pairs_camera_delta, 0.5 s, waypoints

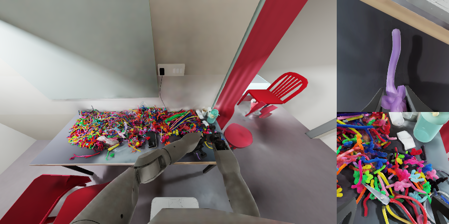R 363 200 834, 9 -12 99, 99 -10 -11, 89. L 244 360 851, 8 79 61, -90 32 -29, 25. Base. Camera 899, -1 -69 -73

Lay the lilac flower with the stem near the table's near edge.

R: grip=-1 | L: position x=-1 y=+11 z=+12 rotation rx=+0.0 ry=-0.1 rz=+0.0 grip=+16 | base forward=+0 left=+0 turn_left=+0.0
